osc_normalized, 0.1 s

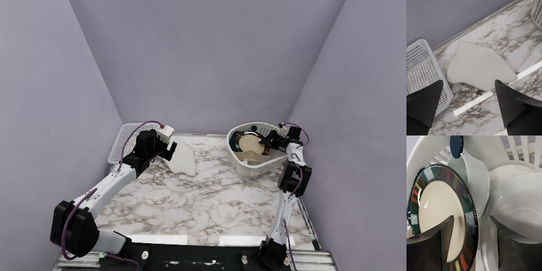R 606 -411 119, 72 52 -46, 19 -79 -59, 59. L 422 167 271, 87 -33 -36, -42 -88 -22, 89. Camera -127 -23 902, 71 1 -71, 3 -100 2

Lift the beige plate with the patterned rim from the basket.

[-0.004, -0.002, 0.012, 0.006, -0.004, -0.007, 0.61, -0.017, -0.036, 0.003, -0.059, 0.039, 0.009, -0.45]
